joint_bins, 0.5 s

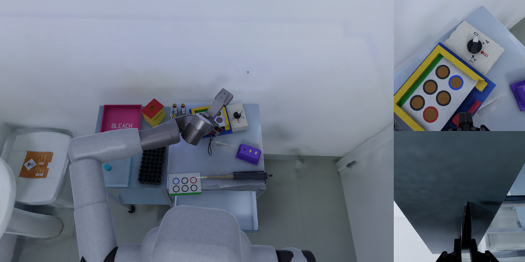R joints -53 17 -21 -78 79 -7 64, 79 -73 -92, 82 58 -2, -2 -1 -100, 11. L joints -93 17 97 -91 -130 40 48, 497 -66 136, 44 -32 -84, -62 -79 -2, 0. Camera 30 -1 1134, 40 1 -92, 2 -100 0

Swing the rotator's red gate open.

128 128 128 128 128 128 128 0 140 121 119 137 131 120 139 0
